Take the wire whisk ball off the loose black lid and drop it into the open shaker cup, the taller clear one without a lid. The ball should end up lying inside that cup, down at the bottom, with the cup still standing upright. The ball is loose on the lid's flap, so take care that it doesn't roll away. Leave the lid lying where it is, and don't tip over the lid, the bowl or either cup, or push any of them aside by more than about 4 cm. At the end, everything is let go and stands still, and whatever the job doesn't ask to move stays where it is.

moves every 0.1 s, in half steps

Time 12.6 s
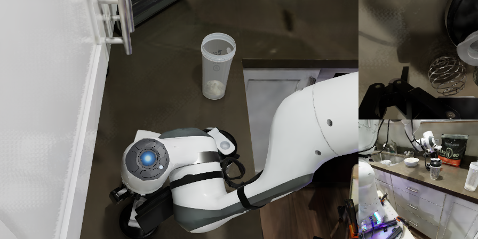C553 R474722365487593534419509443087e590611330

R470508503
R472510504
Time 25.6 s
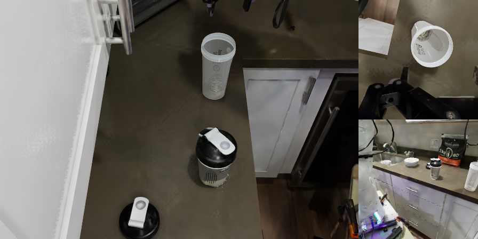C553 R528657446489599503404491472088e609606351

R502502497
R502502497
hold
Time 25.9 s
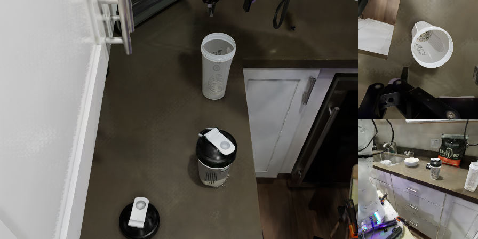C553 R528657446490599503404491472088e609606351

done
